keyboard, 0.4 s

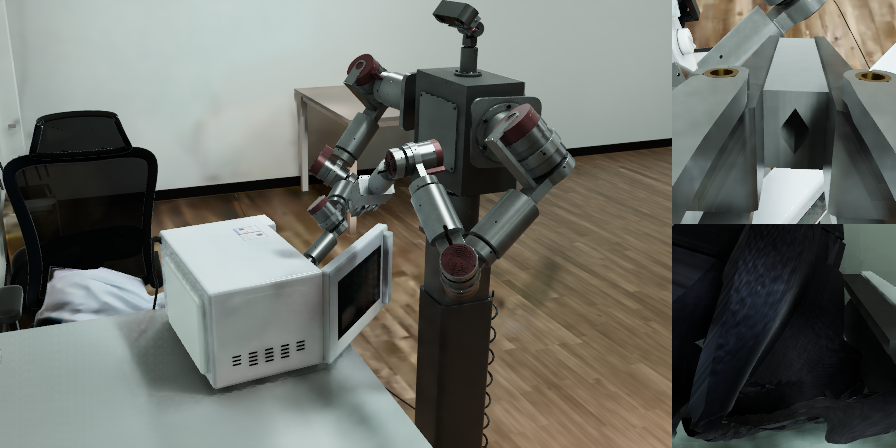R -198 903 1773, -59 46 -67, -75 0 66, 38. L 50 631 1822, -21 58 79, 97 0 25, 0. Camera 977, 0 34 94, 100 0 0

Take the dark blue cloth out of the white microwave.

R> d3 r1 s1 x38
